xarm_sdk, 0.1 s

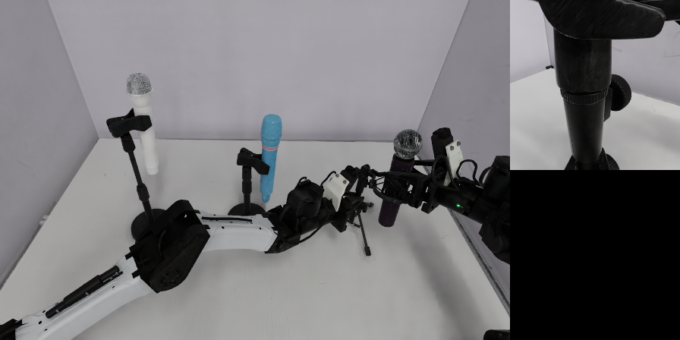R 327 -294 243, 77 63 -13, -62 78 7, 63. L 389 -247 101, 50 -86 -8, -86 -51 2, 14. Camera -182 8 680, 76 0 -65, 0 -100 1
right.set_servo_cartesian([327.2, -294.3, 243.4, 152.5, 81.7, -168.5])
right.set_gripper_position(559)
left.set_servo_cartesian([389.4, -247.5, 100.8, 163.6, -85.4, -43.3])
left.set_gripper_position(121)

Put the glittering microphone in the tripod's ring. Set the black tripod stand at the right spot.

right.set_servo_cartesian([302.4, -316.9, 263.9, 139.6, 82.7, -180.7])
right.set_gripper_position(605)
left.set_gripper_position(0)
